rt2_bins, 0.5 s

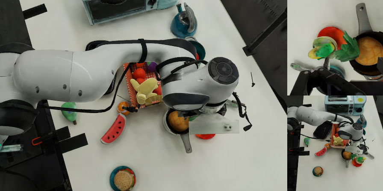R 746 -290 147, 2 -11 -99, -93 37 -6, 89. Camera 499 -375 963, 12 27 -95, 92 -39 0

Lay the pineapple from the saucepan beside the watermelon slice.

0 128 125 104 128 128 127 0
